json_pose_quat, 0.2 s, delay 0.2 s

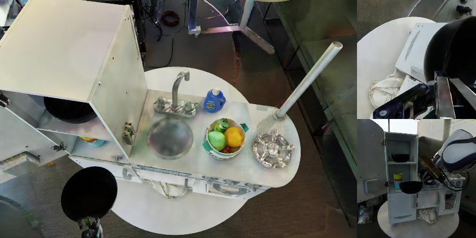R 507 229 489, 57 26 -78, 73 29 62, 3. Camera 479 -10 1210, 45 0 -89, 0 -100 0
{"arm": {"position": [0.507, 0.229, 0.489], "rotation": [0.174, 0.527, 0.783, 0.281], "gripper": 0.003}}

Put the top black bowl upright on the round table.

{"arm": {"position": [0.496, 0.217, 0.422], "rotation": [0.187, 0.534, 0.778, 0.275], "gripper": 0.000}}
